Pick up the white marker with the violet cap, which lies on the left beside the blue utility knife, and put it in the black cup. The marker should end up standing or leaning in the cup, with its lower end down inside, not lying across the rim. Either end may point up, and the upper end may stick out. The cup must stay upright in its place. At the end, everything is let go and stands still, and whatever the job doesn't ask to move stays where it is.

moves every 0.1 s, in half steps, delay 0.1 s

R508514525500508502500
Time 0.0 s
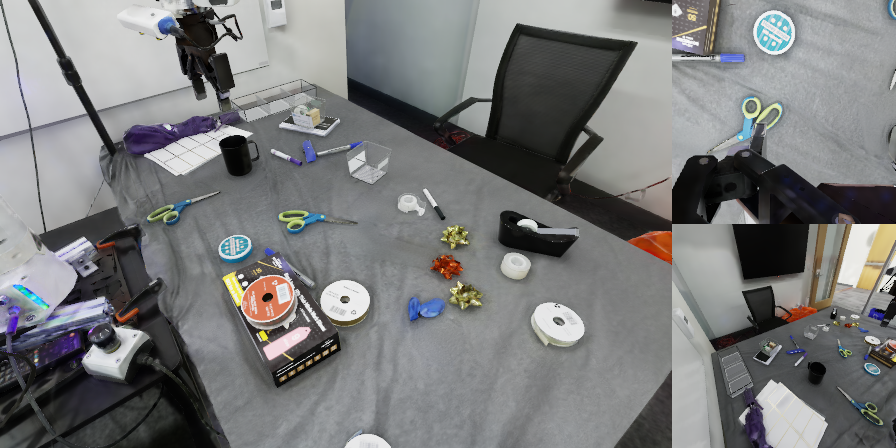C542 R433575422497600497429500570088e340474360

R515530550500514504500
R517528550500514504500
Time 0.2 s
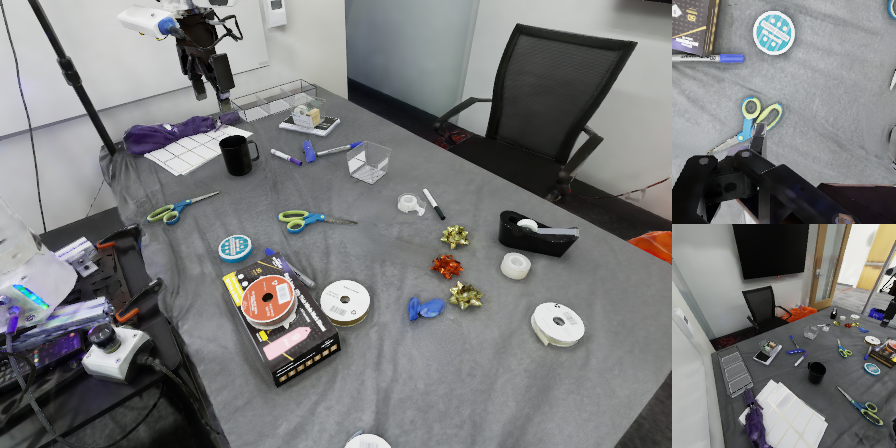C542 R433575423497600497430500571088e340474361

R524538567501518506493
R529542577501522506493
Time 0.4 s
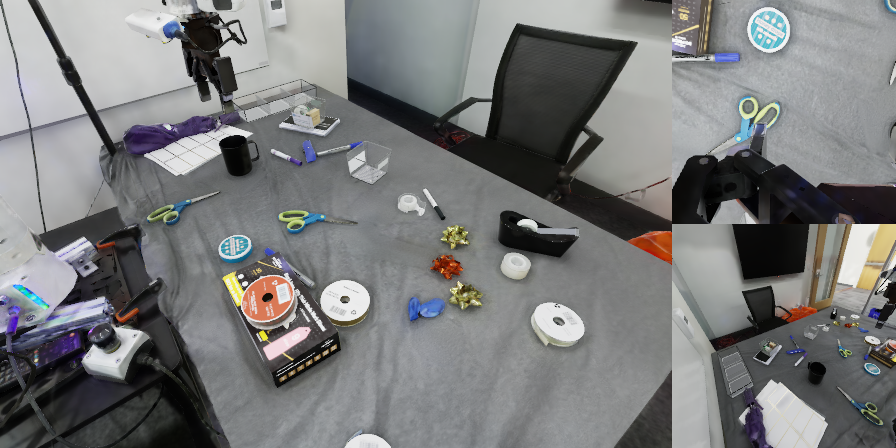C542 R434578426496600496432500573087e343474363

R532546588501526508495
R529538575501522506500
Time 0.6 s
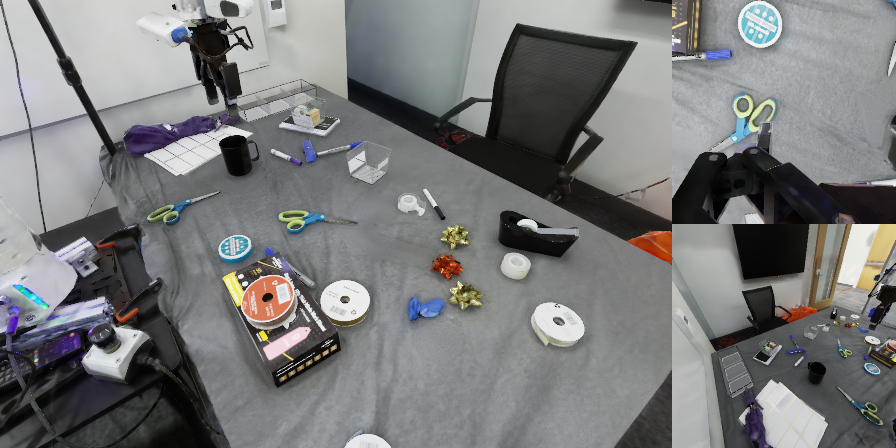C542 R435580431495600497436499577081e347474367

R531540577501524506500
R530542579501526508500
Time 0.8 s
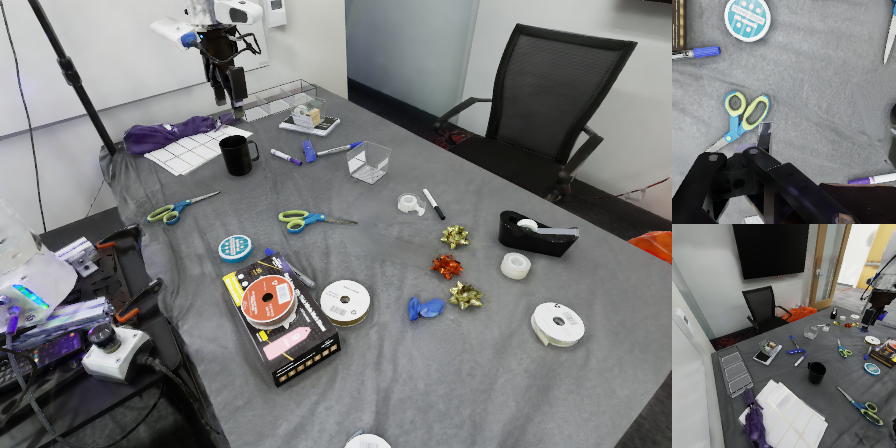C542 R437584436493600497440498580081e352475371

R532544588503530508500
R527536573501524506500
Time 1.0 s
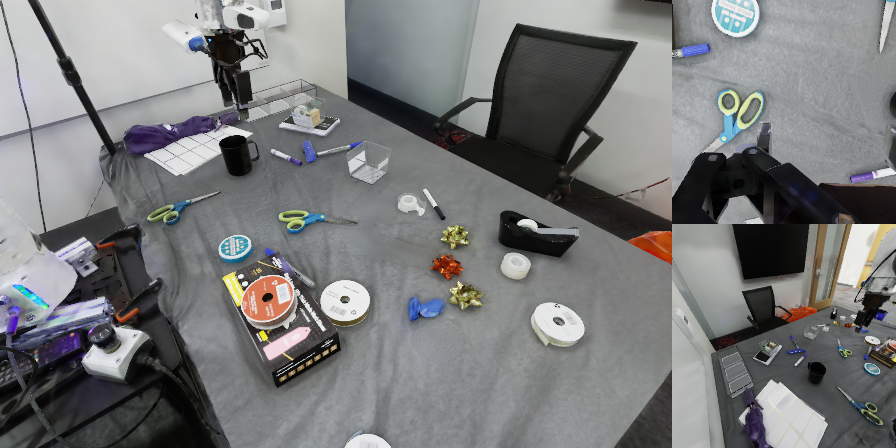C542 R439587441491600497445497583081e356476374

R529540575501526508500
R530544579501528508500
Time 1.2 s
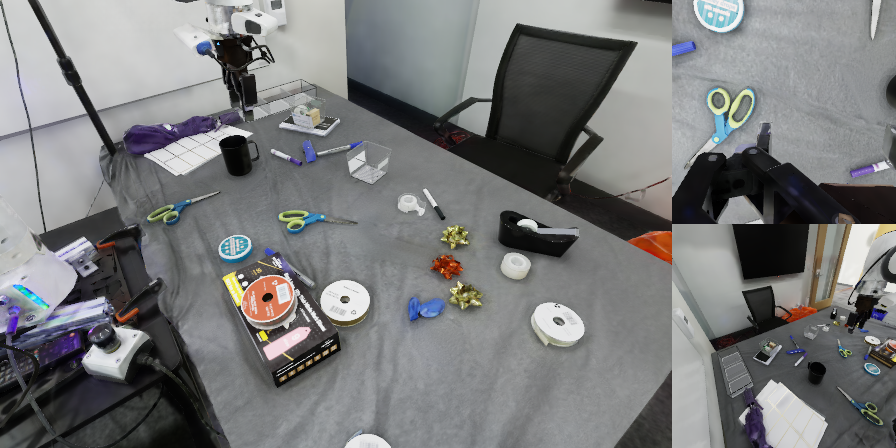C542 R440590446489599498449497586081e361478378

R532548588503532508500
R527540573501526508500
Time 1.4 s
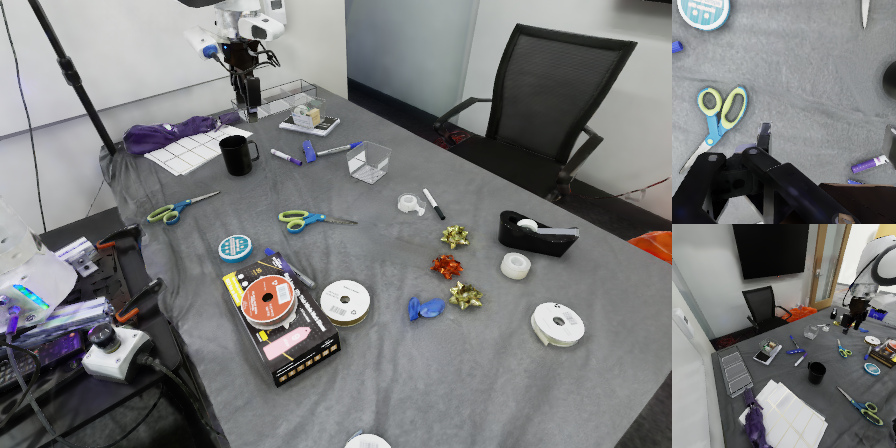C542 R442593450487599498455496589081e365480382

R529544575501528508500
R528546579501530508500
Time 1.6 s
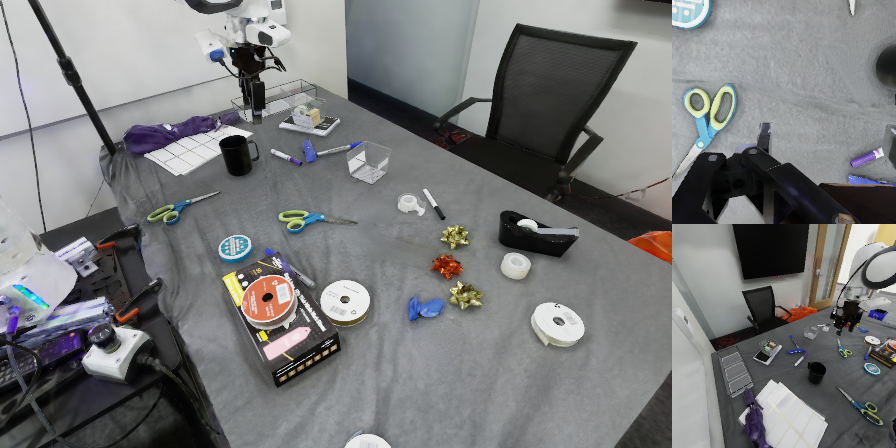C542 R443596455486599499461495592081e369482385

R530550587501534510500
R525540571501528508500
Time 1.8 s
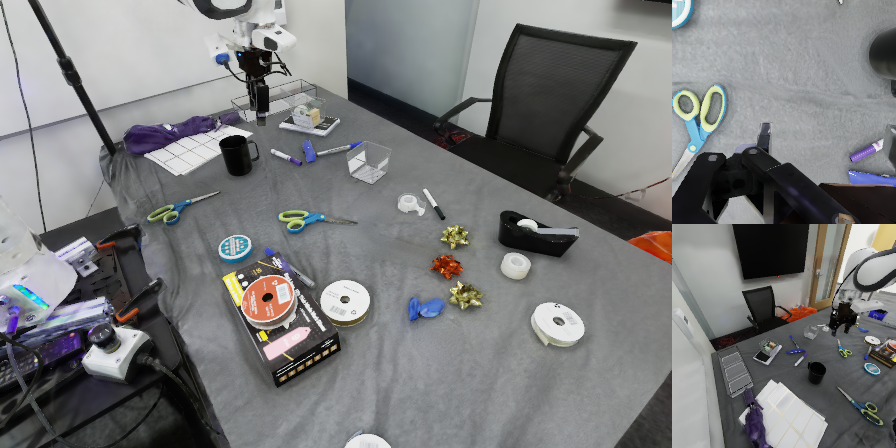C542 R445599460484599500467495594081e372485389

R525544573501530510500
R527546575501534512500
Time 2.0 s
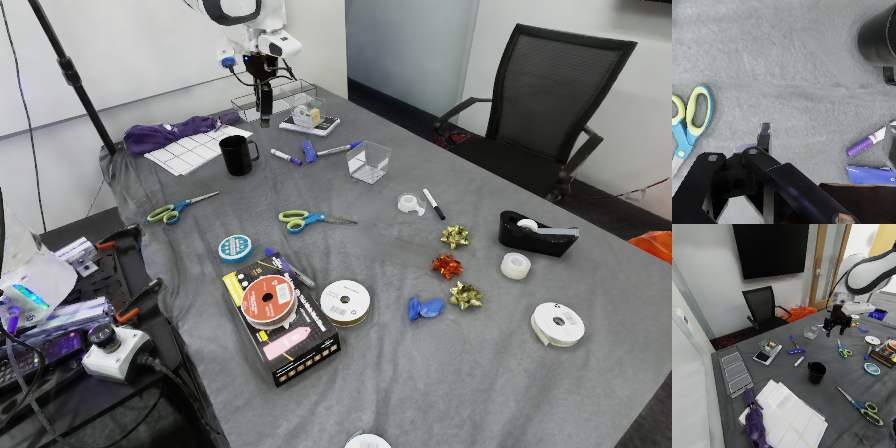C542 R447603465482598501474494596081e376488392

R527546577501536512500
R526552581501538514500
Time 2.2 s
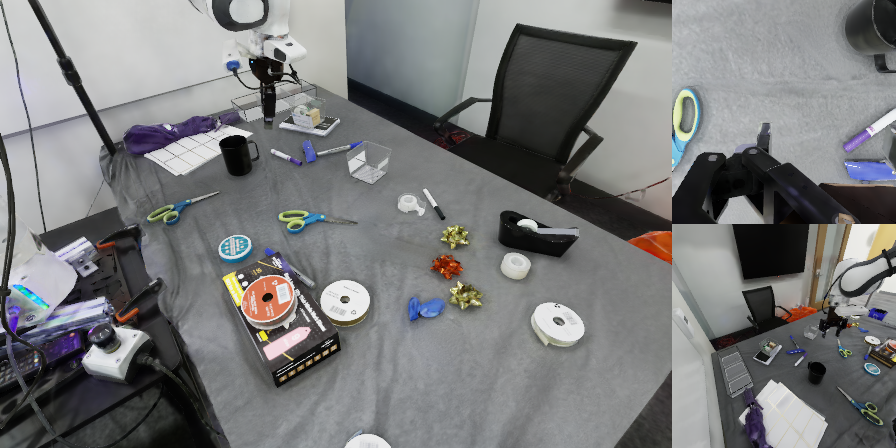C542 R448606470481598503482493598081e379491395

R524558583500542516500
R521550572501538514500
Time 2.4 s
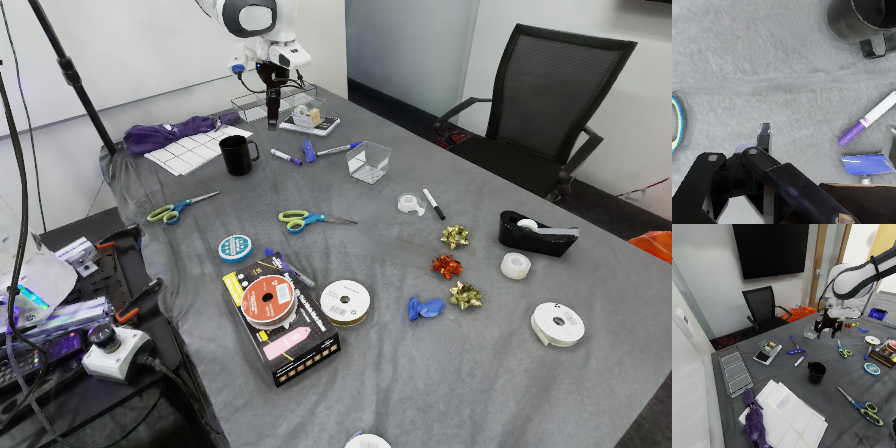C542 R450610475479598506491492599081e382495399

R521552570498540516500
R521554572498546516500
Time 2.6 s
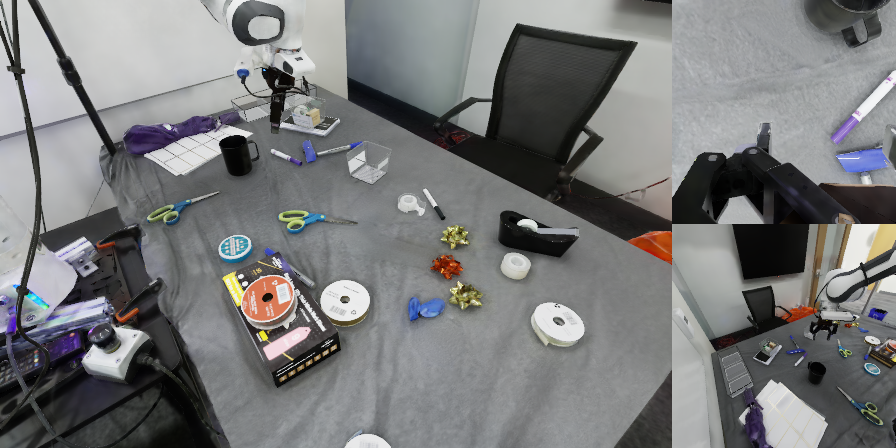C542 R452615480477597508501492600081e386500402

R516540558499536514500
R517544556500538516500
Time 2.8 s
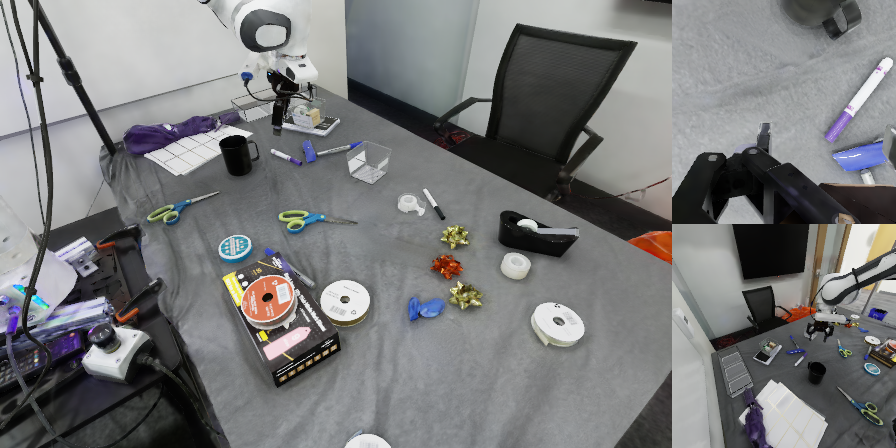C542 R453618484475596510511492599081e388504405

R515546554500542516500
R512534541501536514500
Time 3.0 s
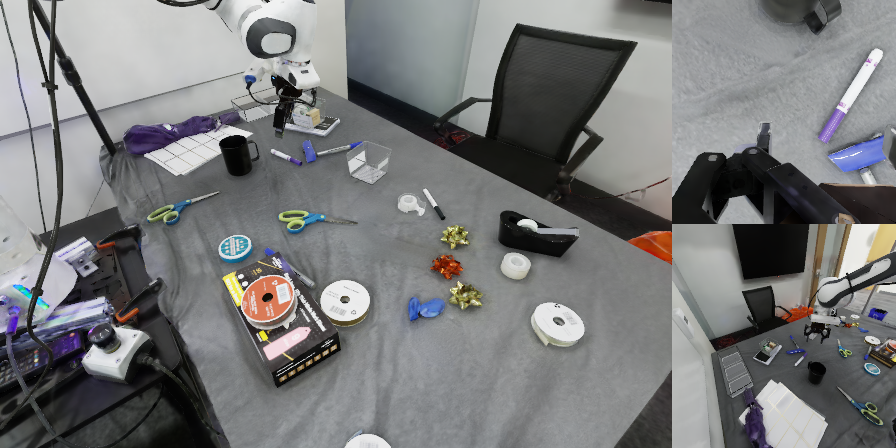C542 R454622488473596513520493598081e390508407

R512536537499538514500
R513536535499538514500
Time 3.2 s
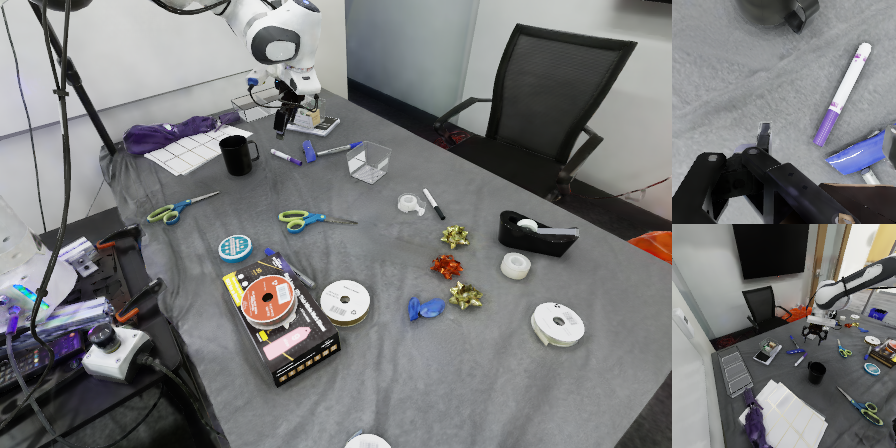C542 R455625491471595515529494595081e392512408

R511530531499536512500
R511530527501534512500
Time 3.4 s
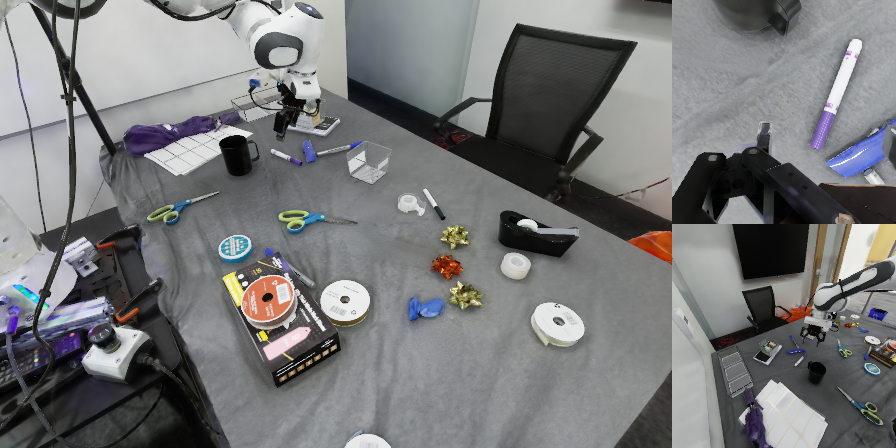C542 R455628493470594517537495593081e393514409

R512528523501534510500
R512526519501532510500
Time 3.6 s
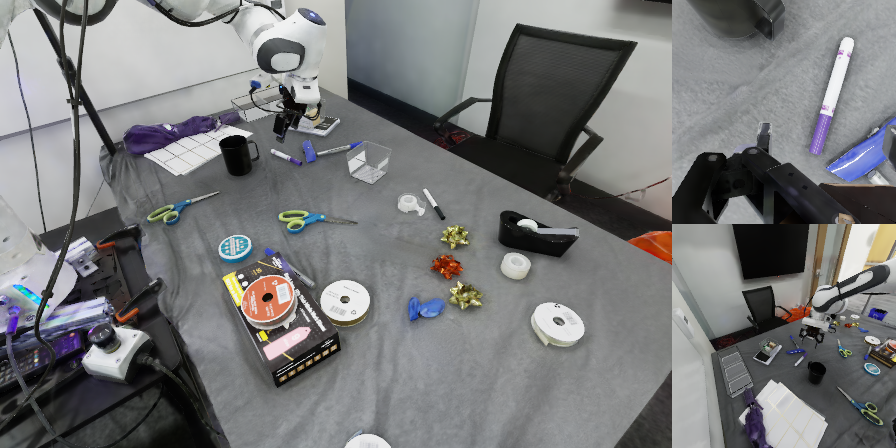C542 R455630495469593519544496590081e394516410

R513518513501524508500
R511516511501522506500
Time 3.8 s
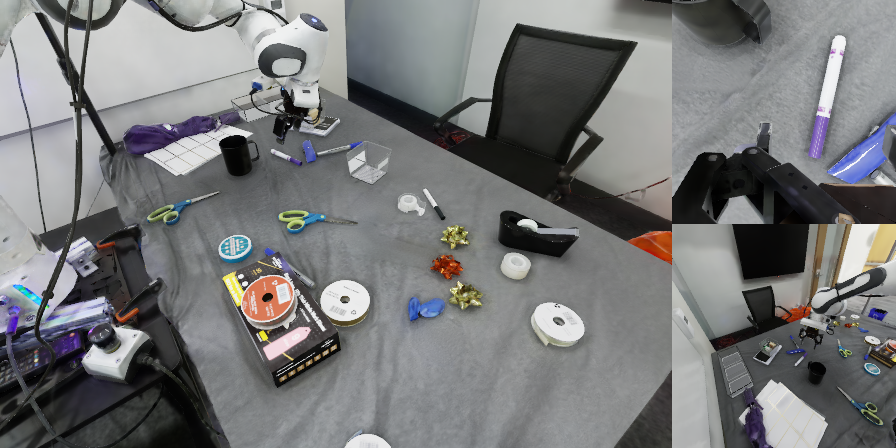C542 R455632496468592521550497586081e395518411

R511516509501524506500
R509516509501524506500
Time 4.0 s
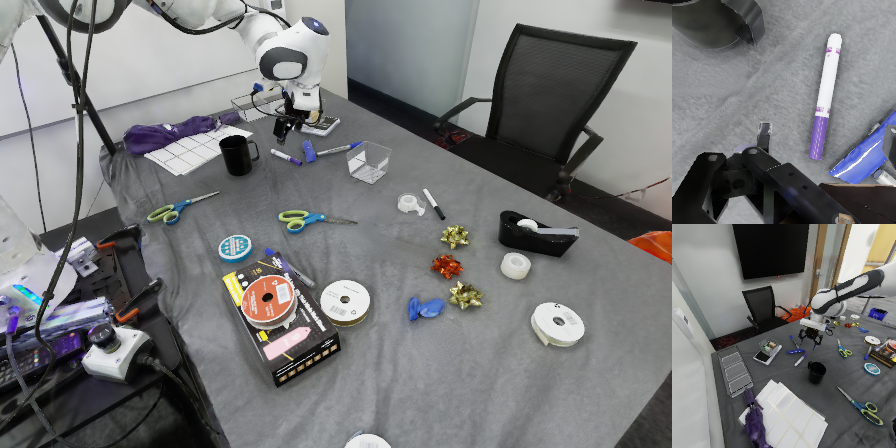C542 R456633496468592523554498584081e395519411

R507516507501524506500
R506516505499524506500
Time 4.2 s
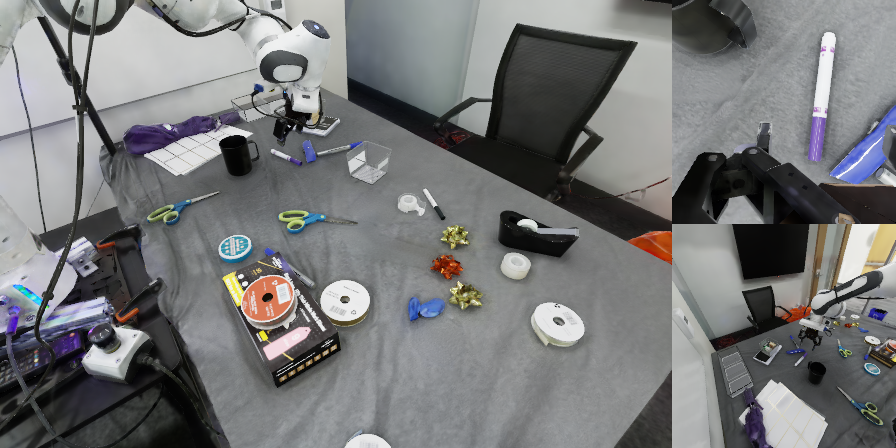C542 R456634497468592524558499581081e396520411

R506512503499518506500
R504508500500512504500
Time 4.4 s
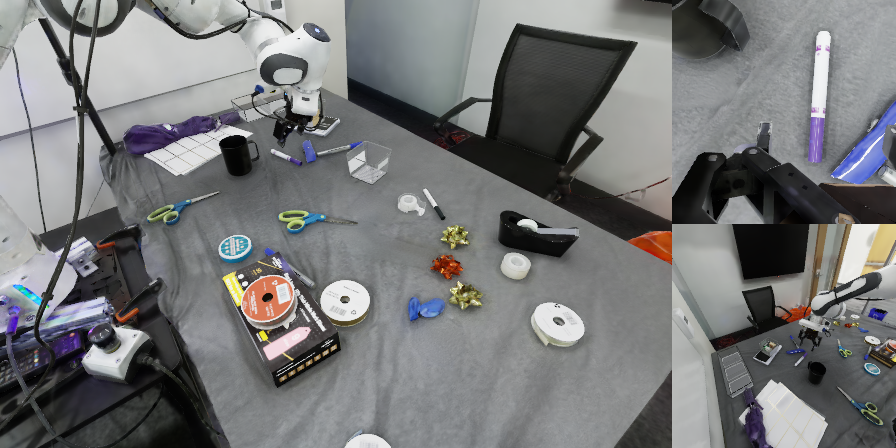C542 R456635497468591526561499579081e396520411

R504504500502508502500
R506500501502508502500
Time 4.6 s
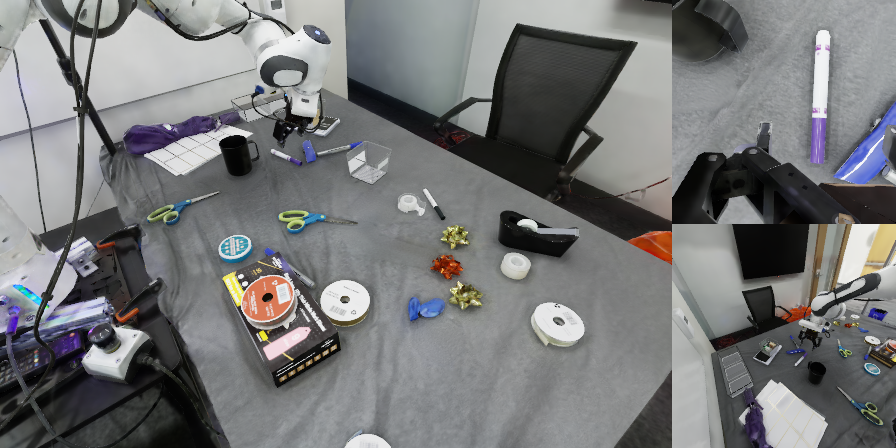C542 R456636497468591526563500578081e396521411

R504500500502508502500
R504500500502506502500
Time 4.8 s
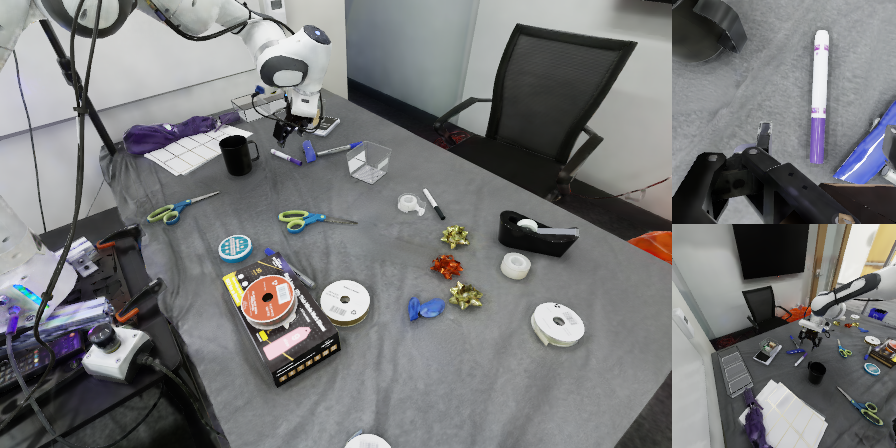C542 R456636497468591526563500577081e396521411

hold
hold
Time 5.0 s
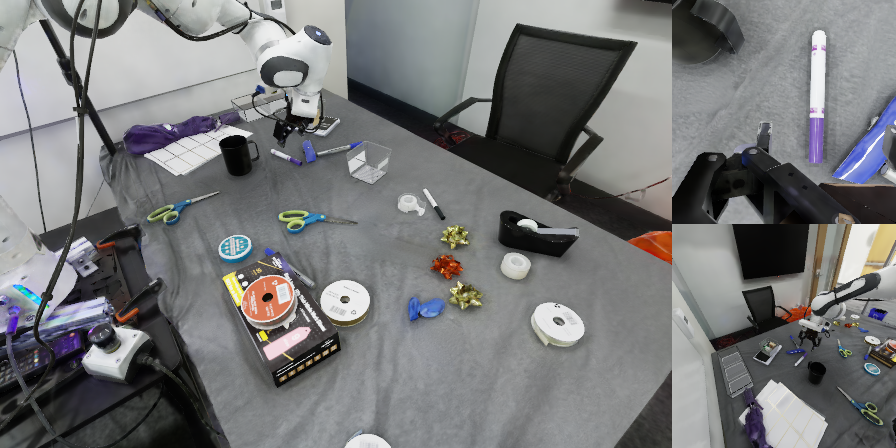C542 R457636498468591527564500577081e396521411

hold
hold
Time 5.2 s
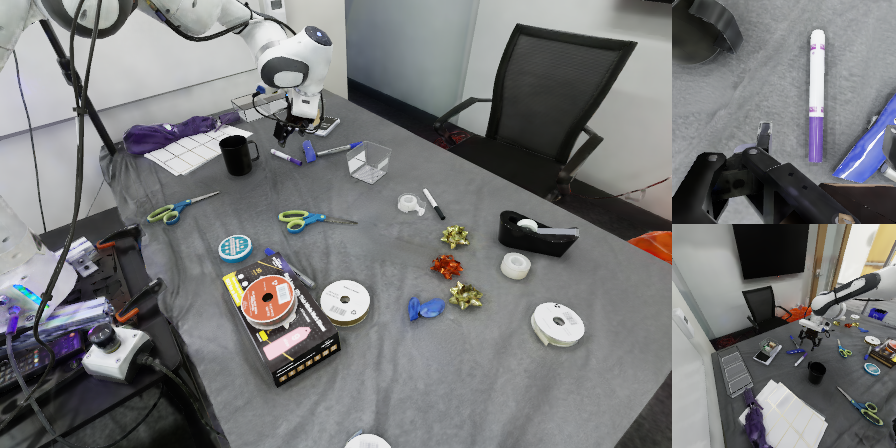C542 R457636497468590528565500576081e396521411

hold
hold
R498522502498500500460
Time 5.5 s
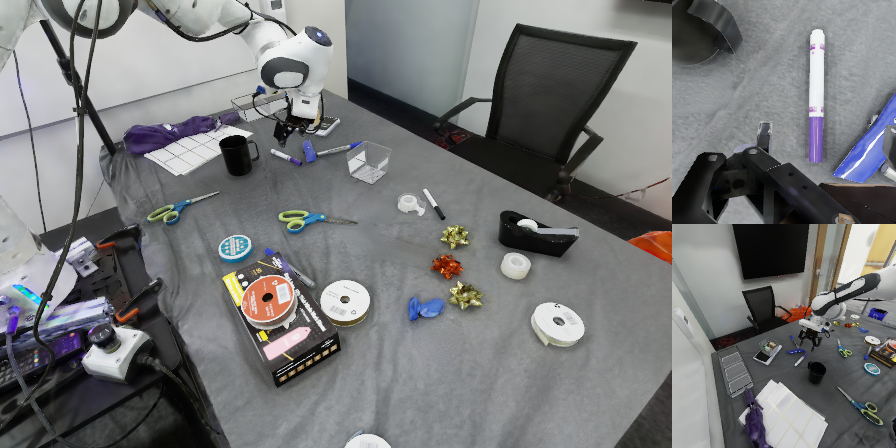C542 R457636497468590528565500576081e396521411

R496542504498498500460
R496558504500498500460
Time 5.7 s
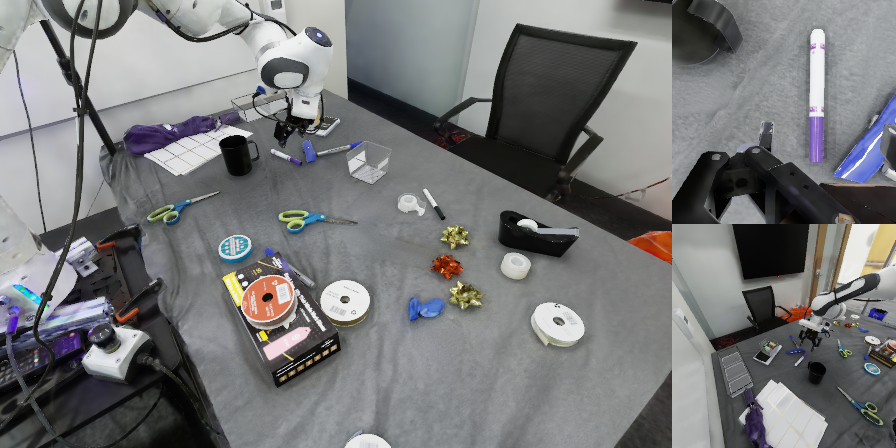C542 R457637497468590528565500576074e397521411

R497564508500498498469
R499556510502496498478
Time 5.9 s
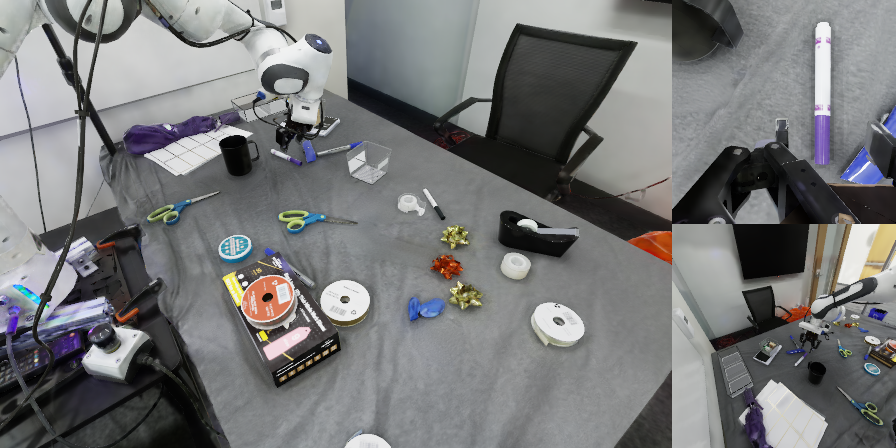C542 R456641497468591527566501575055e397523412

R501536512502496498487
R503526514504494498500
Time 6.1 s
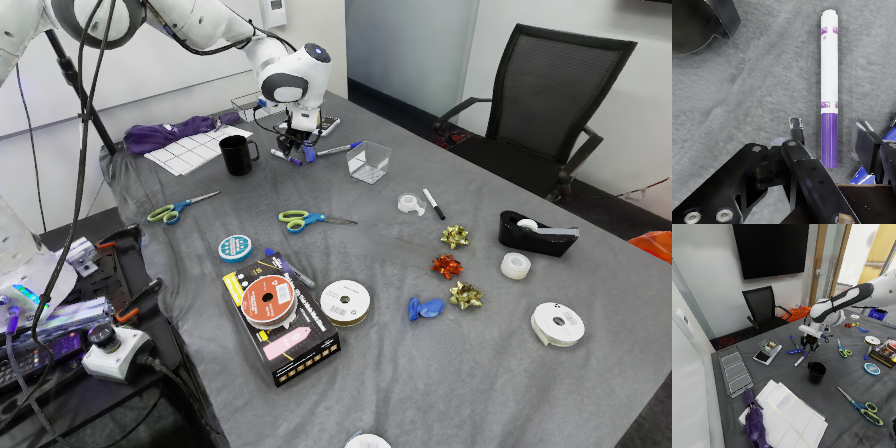C542 R456646496468591526566502575040e398525413

R503518514504494498500
R503518514504494498500
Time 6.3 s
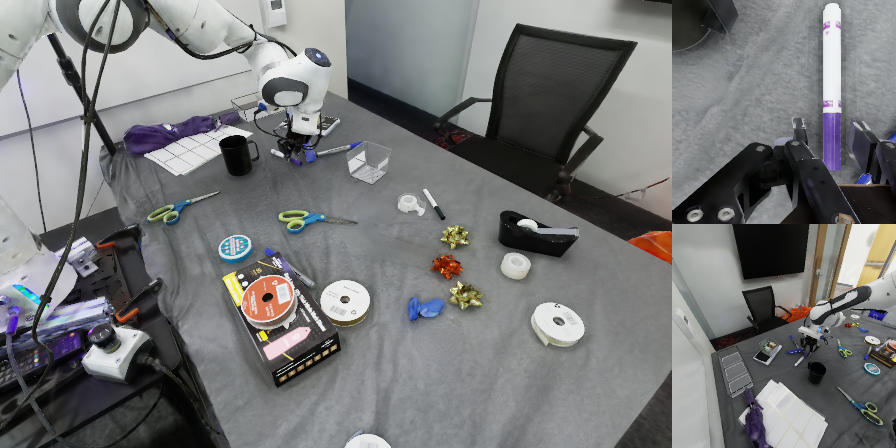C542 R456648496468591526566502575038e398527413

R503518512504496500500
R501514512504496500500
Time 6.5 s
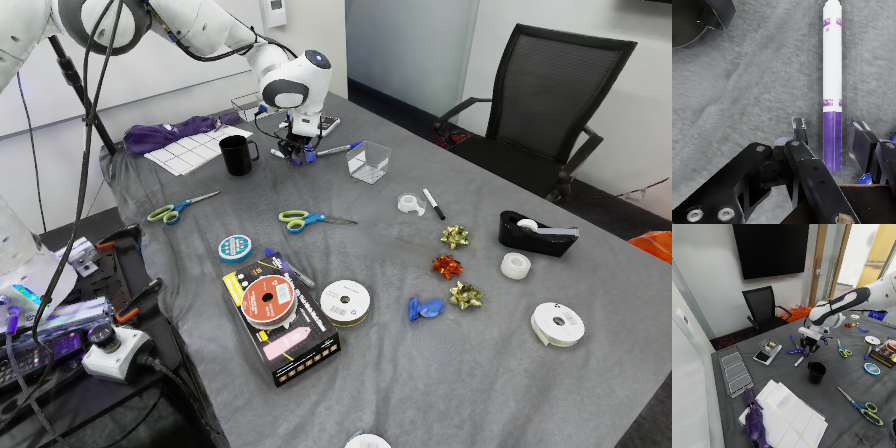C542 R456649496468591526566502575038e398528413

R501514512504494500500
R503514512504494498500
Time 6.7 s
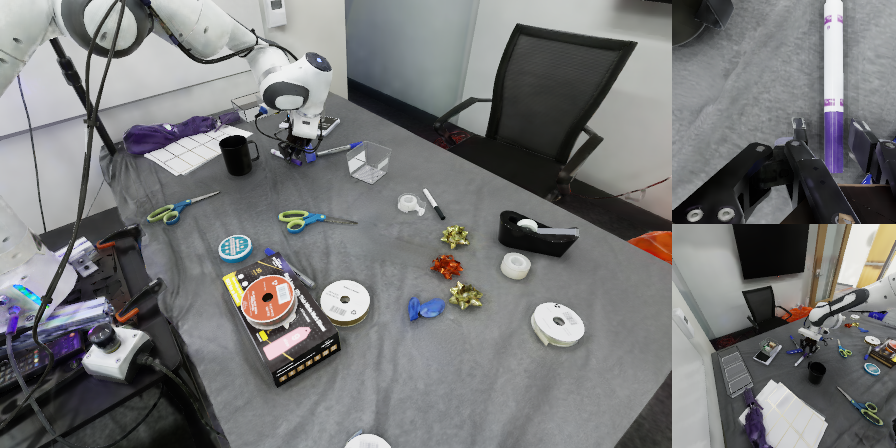C542 R456651496468591526566502575038e398529414

R503516512504494498500
R501512512504494498500
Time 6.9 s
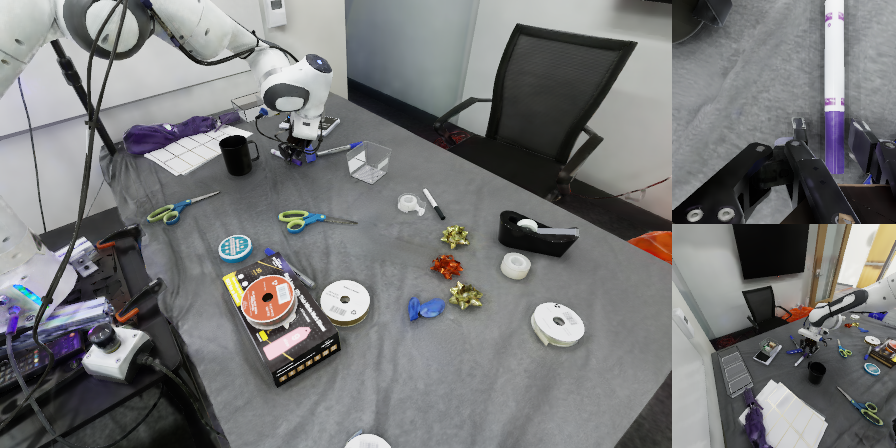C542 R456652497468591526566502575038e399529414

R501508512504494498500
R501504512504494498500
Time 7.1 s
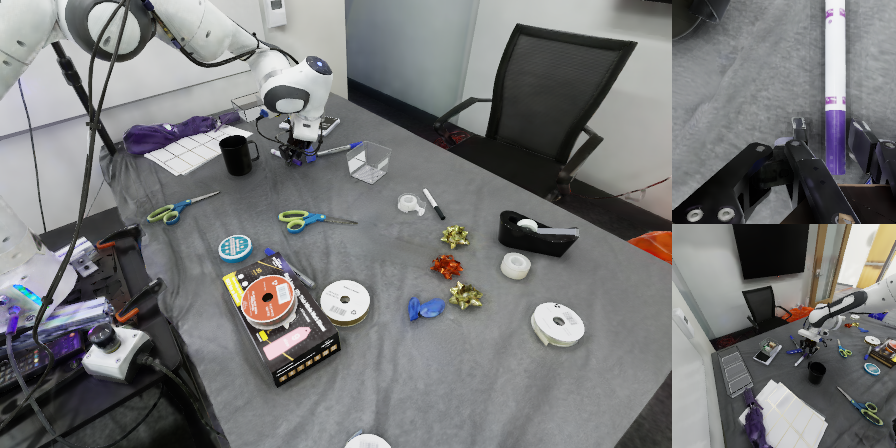C542 R456653497468591526566502575038e399530414

R501500512504496500500
R501498512504496500500
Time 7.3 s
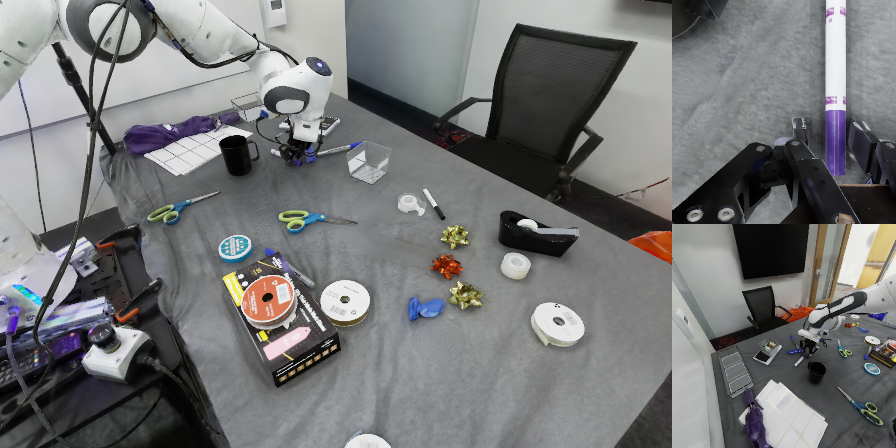C542 R456653497468591526566502575038e399530414

R499498512504496500500
R499500508
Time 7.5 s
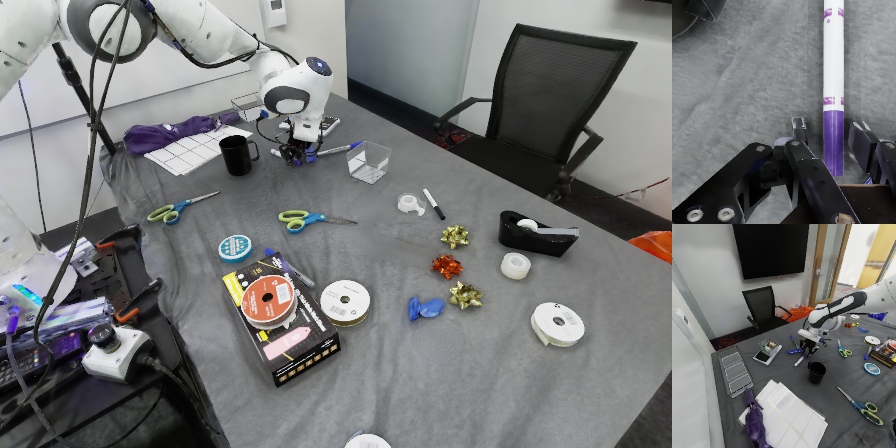C542 R456653497468591526566501575038e399531414

R500500504
hold
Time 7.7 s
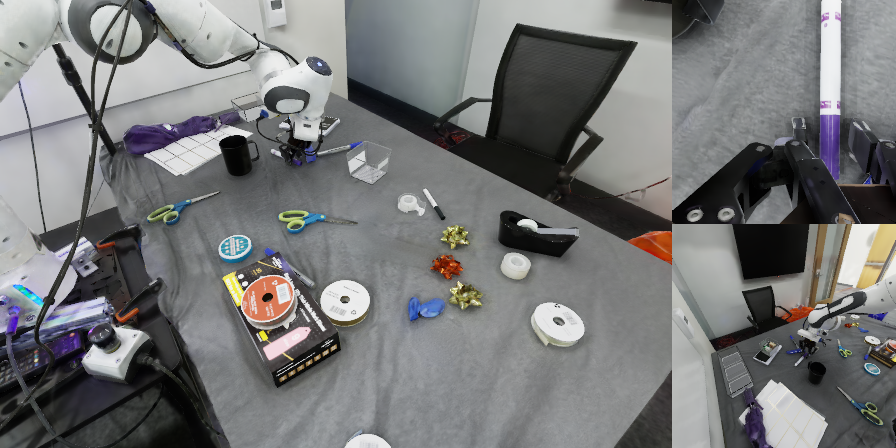C542 R456653498468591527565500576038e399531414

hold
hold
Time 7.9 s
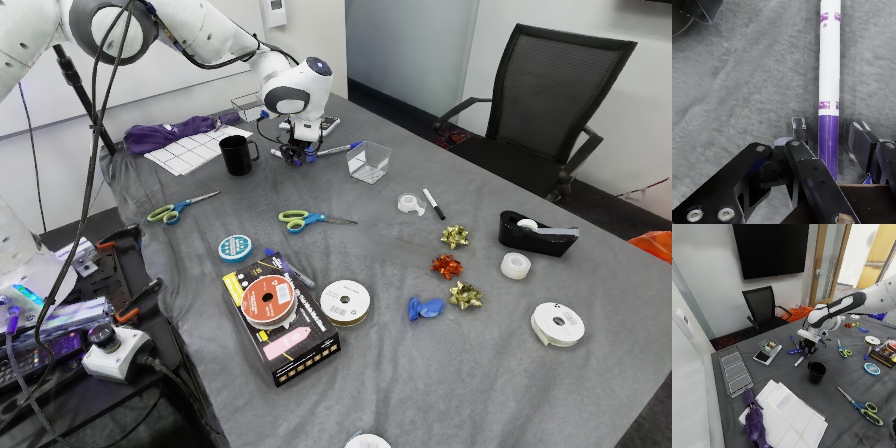C542 R456653498468591527565500576038e399531414

hold
hold
hold
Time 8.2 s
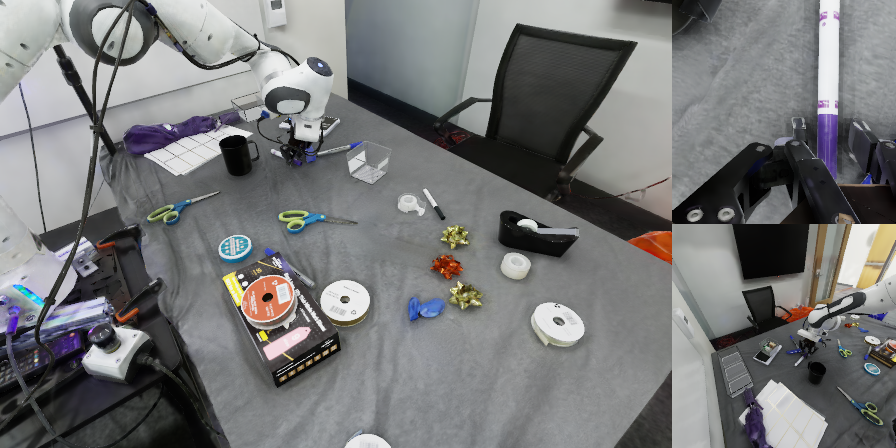C542 R457653498468591527565500576038e399532414

R496498500
hold
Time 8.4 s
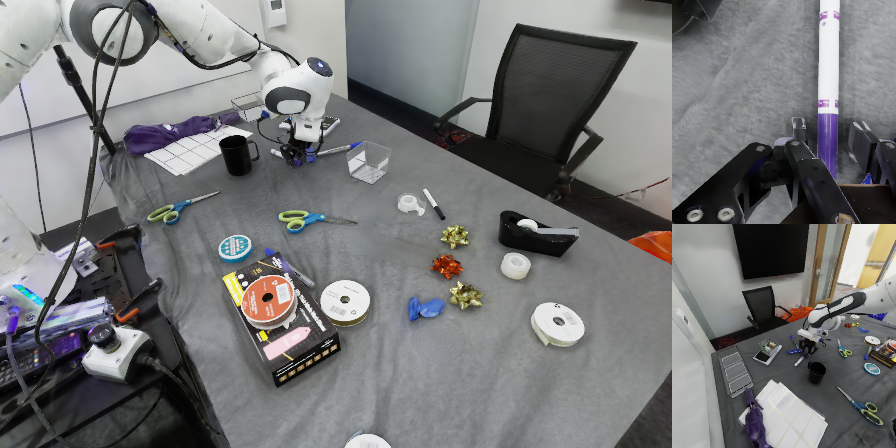C542 R457653498468591527565500576038e399532414

hold
hold
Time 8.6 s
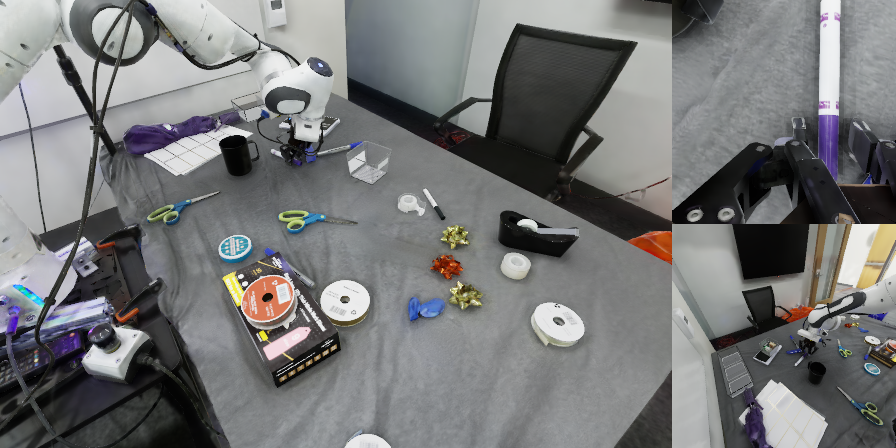C542 R456653498467591527565500576038e399532414

hold
R500500498500500500462
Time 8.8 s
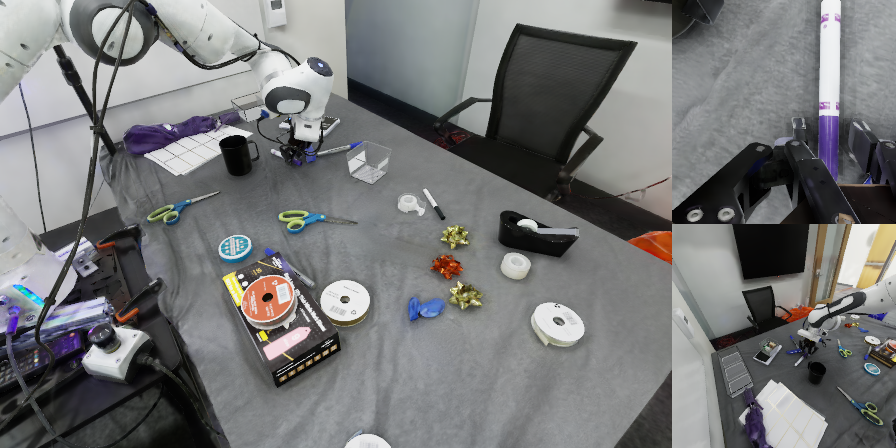C542 R456653498467590527565500576038e399532414

R500500498500500500462
R500500498500500500465
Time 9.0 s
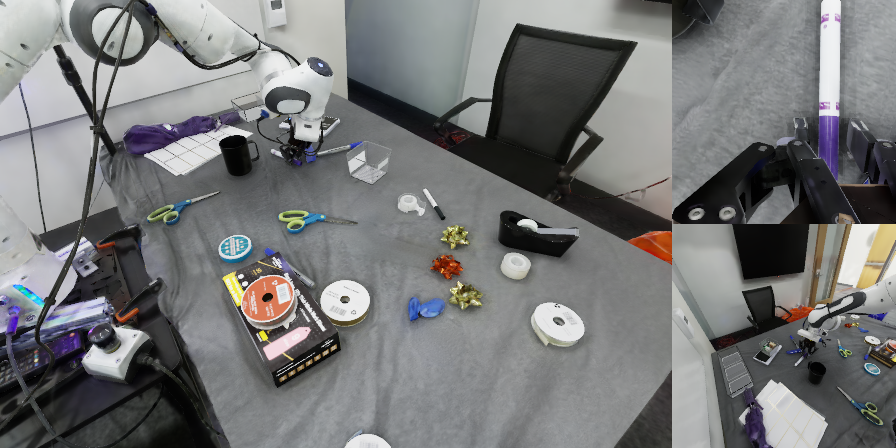C542 R456653498467590527565500576031e399532414

R500500498500500500474
R500500498500500500483
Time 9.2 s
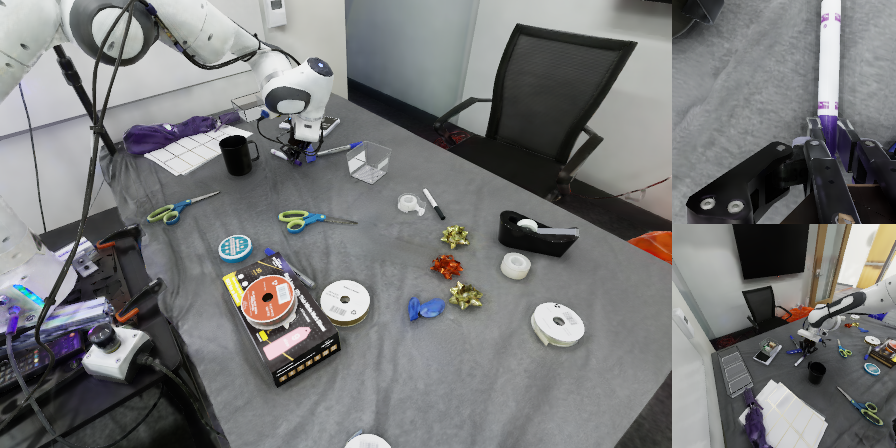C542 R456653498467590527565500576015e399532414

R500500500500500500486
R500500500500500500486
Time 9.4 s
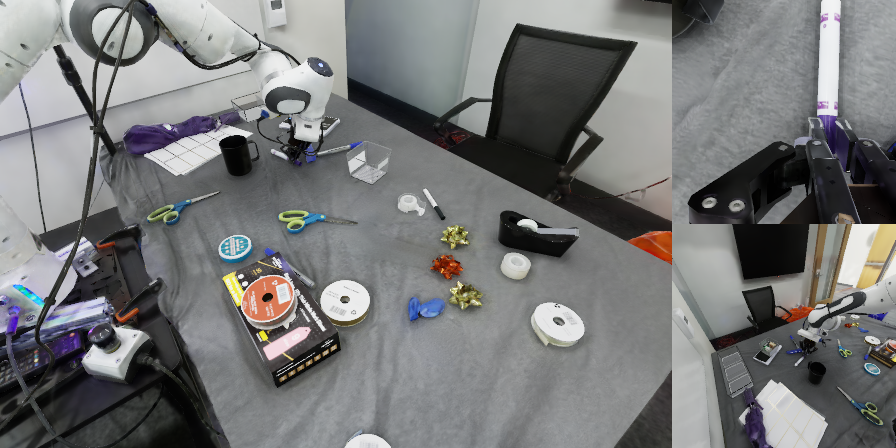C542 R456653498467590527565500576014e399531414

R498500500500500500486
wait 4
R498476500
R498452500498500498490
R492412495491502491490
R487378491481504484490
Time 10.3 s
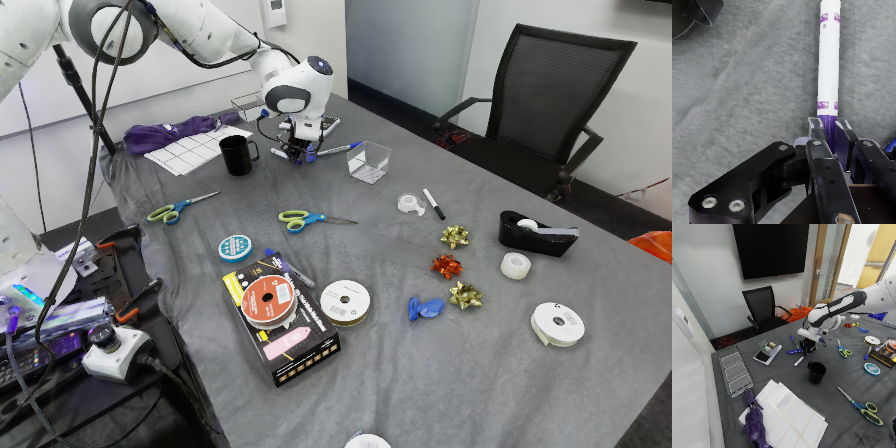C542 R457651499468590528565500576014e399530414

R476362480468508475490
R469358471459510468490
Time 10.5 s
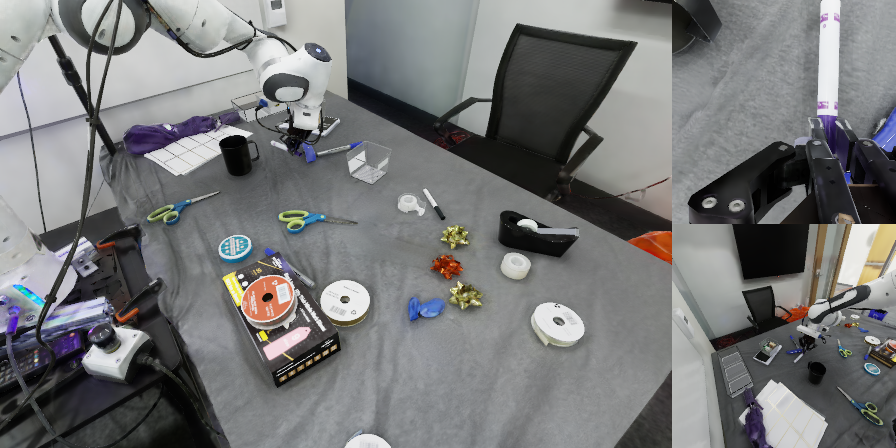C542 R457643500471592526565499576014e396526414

R460364462453512463490
R456372455453514463490
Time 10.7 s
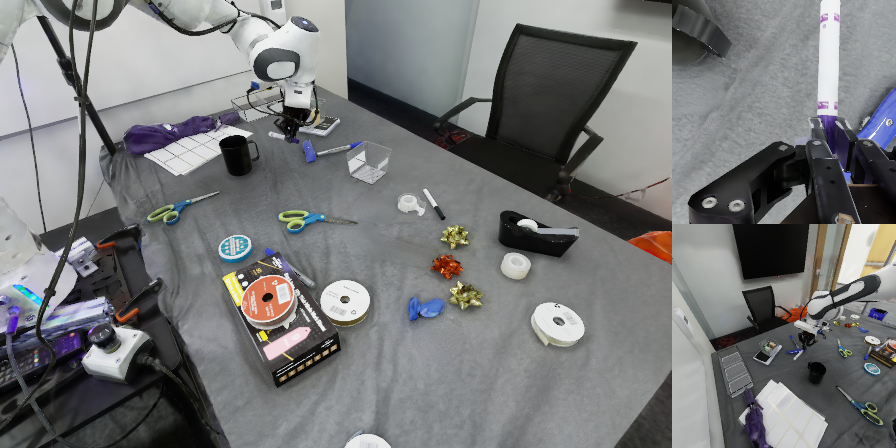C542 R456633501478596518566501575014e390518415

R453384449456514461490
R455392445458516462490
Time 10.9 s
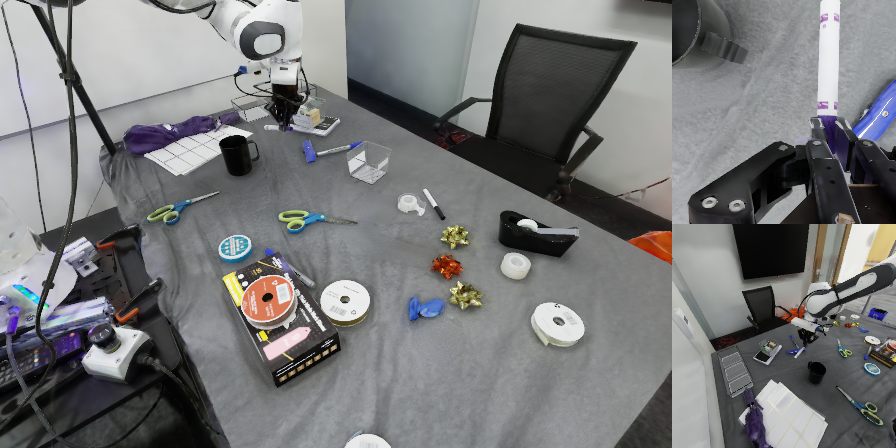C542 R452623500487599508568503573014e383511416

R451400443458516462490
R447404445458516462490
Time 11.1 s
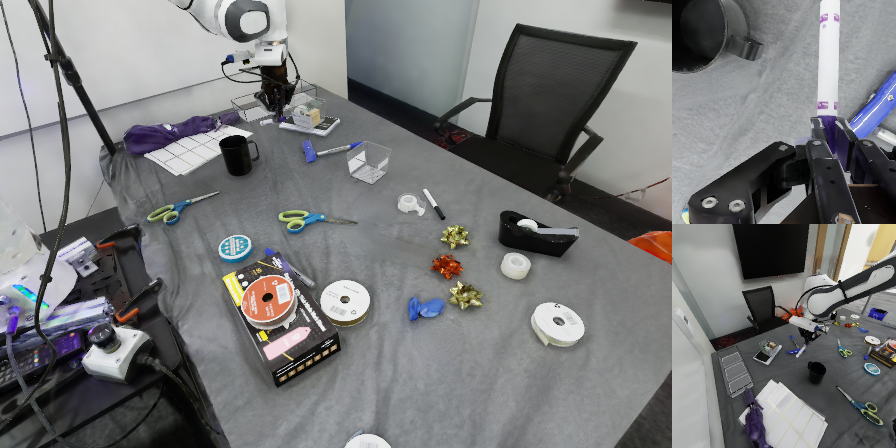C542 R449616498496600498570504571014e376506417

R443412446460514462490
R439418450460514460490
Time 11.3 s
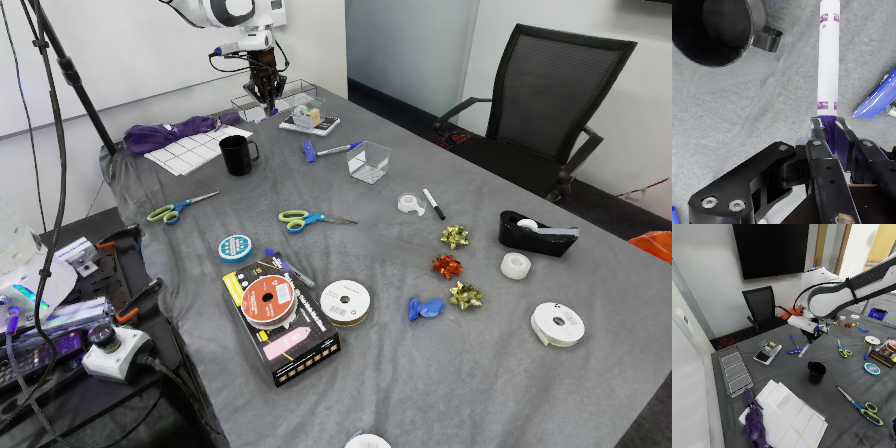C542 R445609495504599487573506568014e370502417

R437430450462512460490
R437440450464512460490
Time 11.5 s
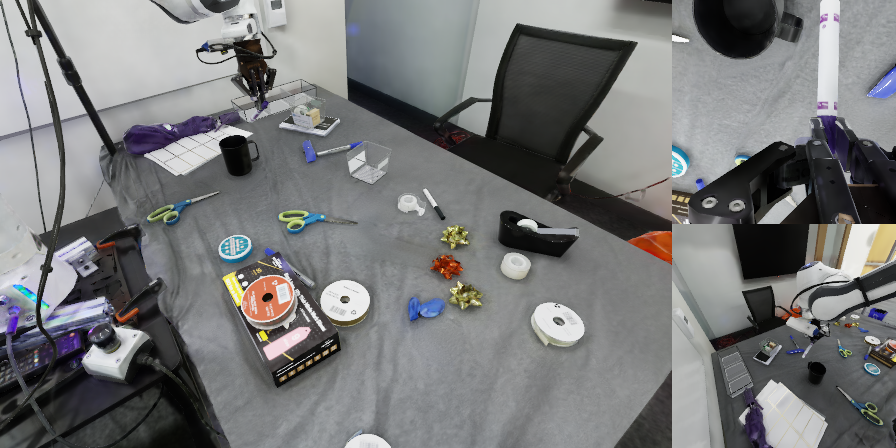C542 R440604492512596476575507566014e364499417

R456458459475510469490
R462468462479508470490
